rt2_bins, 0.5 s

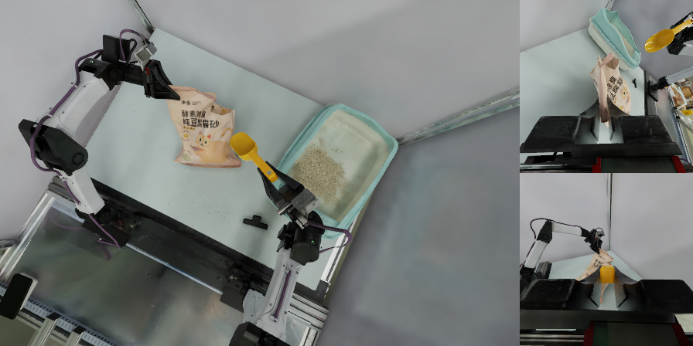R 384 -160 371, 41 87 29, 90 -43 2, 21. L 506 227 195, 29 -94 -19, -76 -34 55, 12. Camera 313 -176 907, 11 4 -99, 44 -90 1

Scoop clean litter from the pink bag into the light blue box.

0 115 138 144 116 130 119 255 81 106 149 145 71 101 255
